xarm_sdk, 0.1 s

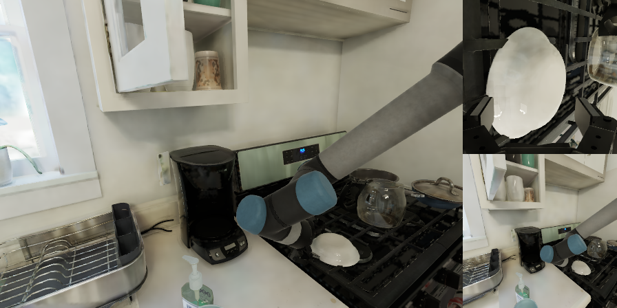R 402 212 85, 1 -82 -57, 1 -57 82, 68. Camera 43 691 485, 84 -48 -24, -50 -86 -4
arm.set_servo_cartesian([401.5, 212.0, 85.5, 125.0, 0.1, 1.1])
arm.set_gripper_position(680)

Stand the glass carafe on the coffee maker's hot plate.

arm.set_servo_cartesian([401.0, 213.3, 133.8, 125.4, 0.1, 1.0])
arm.set_gripper_position(677)
